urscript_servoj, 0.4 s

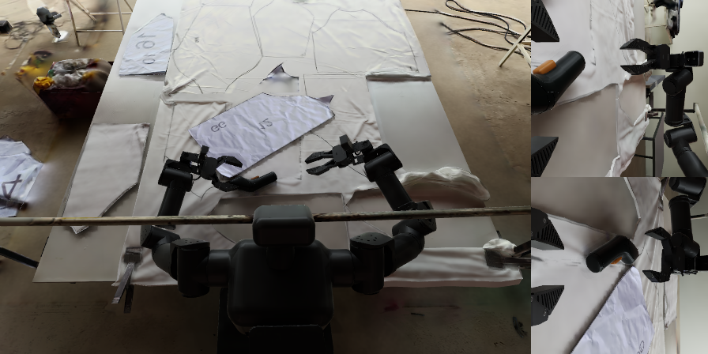R joints -39 -53 36 -86 -34 11 76, 497 -153 81, -1 87 -50, 100 1 1, 43. L joints -32 39 -22 -79 26 6 -90, 446 132 81, -13 -95 -30, -99 14 0, 103. Camera -194 37 1166, 51 0 -86, -1 -100 0
servoj([-0.6873, -0.9221, 0.6359, -1.4991, -0.5917, 0.1994, 1.3305]) # right
rq_move(153) # right
servoj([-0.5621, 0.6795, -0.3818, -1.3845, 0.4621, 0.1107, -1.5721]) # left
rq_move(11) # left

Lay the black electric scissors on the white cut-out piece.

rq_move(151) # right
servoj([-0.6164, 0.6466, -0.4271, -1.3253, 0.4471, 0.0907, -1.6035]) # left
rq_move(9) # left
